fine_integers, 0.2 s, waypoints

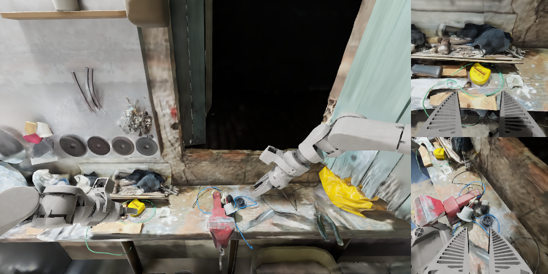R 558 -180 165, 26 43 -87, 86 -50 0, 44. L 496 362 114, 56 3 -83, 5 -100 0, 90. Base. Camera 58 24 699, 87 0 -48, 0 -100 -1
55831,-17989,16493,-24375,-13997,-6567,4435,49619,36234,11412,-29923,-720,-9109,9008,0,0,0

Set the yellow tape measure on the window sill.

55834,-17995,16486,-24377,-13999,-6566,4415,49627,36251,11419,-29915,-732,-9098,9055,1017,-11,-6
